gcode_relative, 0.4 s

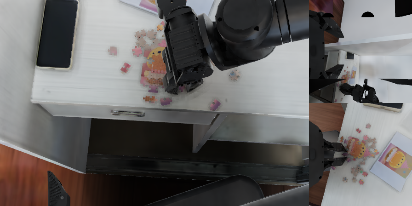R 358 -94 14, 0 0 -100, -9 -100 0, 21. L 267 234 157, 95 -15 -26, -16 -99 -2, 108. Camera 149 33 797, 24 -7 -97, -30 -95 0

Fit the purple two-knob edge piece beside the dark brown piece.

T1 G91 G1 X-0.1 Y0.1 Z-0.5 A-0.1 B-0.1 C0.1 S10.9
